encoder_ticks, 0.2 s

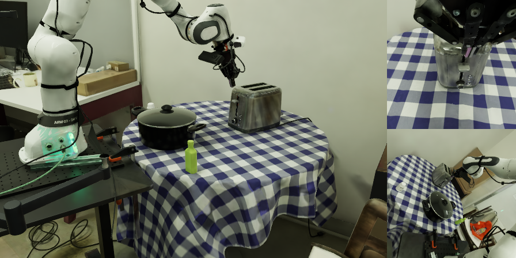R joints 7 27 -9 -107 8 151 -7, 712 -21 219, 28 0 -96, 0 -100 0, 1. Camera -207 -1185 609, 49 79 -38, 85 -53 0
2127,2360,1941,831,2137,3767,1973,1

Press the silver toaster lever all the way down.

2131,2363,1937,833,2135,3770,1975,0
